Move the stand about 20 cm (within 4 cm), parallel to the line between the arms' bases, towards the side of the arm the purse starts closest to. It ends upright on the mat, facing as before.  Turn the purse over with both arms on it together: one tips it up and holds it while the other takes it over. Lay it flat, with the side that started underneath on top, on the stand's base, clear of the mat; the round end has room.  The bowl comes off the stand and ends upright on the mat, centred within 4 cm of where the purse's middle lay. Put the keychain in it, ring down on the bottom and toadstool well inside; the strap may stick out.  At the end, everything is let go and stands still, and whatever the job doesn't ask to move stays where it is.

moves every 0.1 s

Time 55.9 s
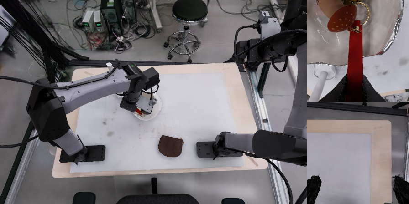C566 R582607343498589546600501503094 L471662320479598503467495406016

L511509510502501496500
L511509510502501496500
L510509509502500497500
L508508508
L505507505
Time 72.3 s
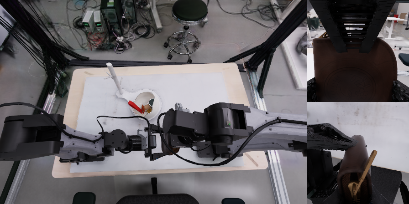C566 R516640277466594498594534503018 L515644277600503501501502400081

L500499500500500499517
L500499500500500499511
R499497500
R498497500
R498497500
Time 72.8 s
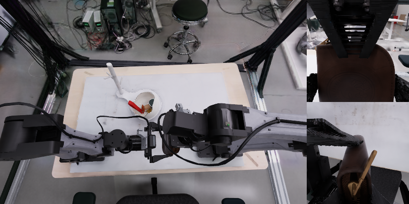C566 R516640276467594499594533501018 L516643277600502501501502400093

R511489504502497500490 L490504502500500502500
R523481507504495499490 L479505503500501504500
R525479508504495499504 L477505503501501504500
R520481515507491498500 L476504504501501505500
R514489521509486495490 L477511503501502509500
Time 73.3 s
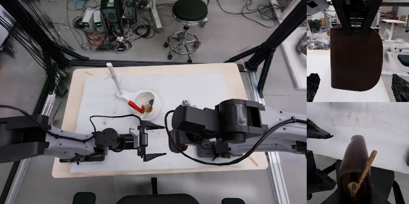C566 R522637278468595500595532505018 L510642278600501502502502400093

R511496527512481493490 L479517505501503514496
R508499529513478491504 L483518506501503517500
R506500530514476490500 L487523506501504521493
R505499531515474490490 L490526506500505524495
R505499533516474491490 L490522507500505525494
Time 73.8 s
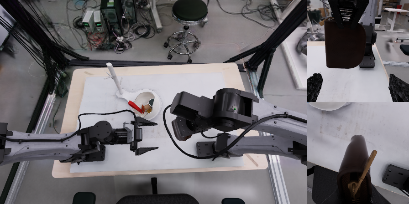C566 R526638290479597509593517531018 L502642283599514502502504400085

R505498534516474491504 L489519507500506524500
R505498534516474491500 L487519506500506524494
R503499535516474490490 L486520506499506525500
R503500536516474490490 L485518505499506525494
R502501537516475490490 L484515504499507523500
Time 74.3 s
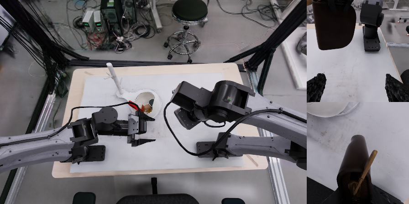C566 R530638301487597521582498558018 L500645289593537501499505400077

R501502538516475491504 L483512504499507522494
R501504538517475490500 L482512503499507522500
R501506539517475490490 L482513503499507523494
R500505539517475490490 L482515504498506523500
R500503540517475490504 L481516504497506524494
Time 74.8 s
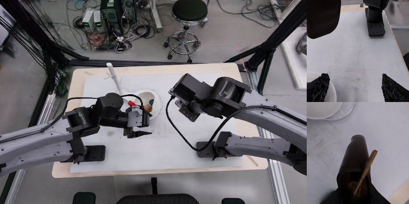C566 R533641312492594534562478576018 L496645294583556500495506400068

R499502540517475491500 L480514503497506523500
R499501541518475491490 L480512503497506523494
R499500541518475492490 L479511502497506522500
R498497541519475493504 L478512503497505522494
R498495542520475493500 L477512504497505523495
